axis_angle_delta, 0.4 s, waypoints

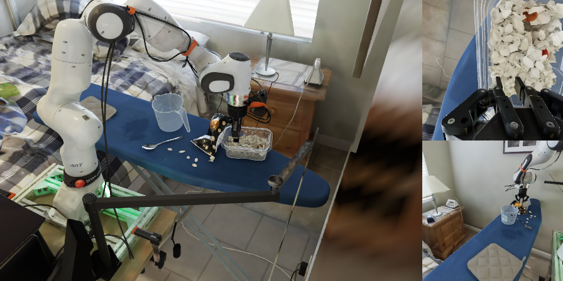R 401 -412 44, 3 -1 -100, -97 -23 -3, 27. Camera -690 -792 914, 72 32 -61, 41 -91 0

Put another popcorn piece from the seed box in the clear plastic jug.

position: 0.0 0.0 0.0; gripper: 0.0
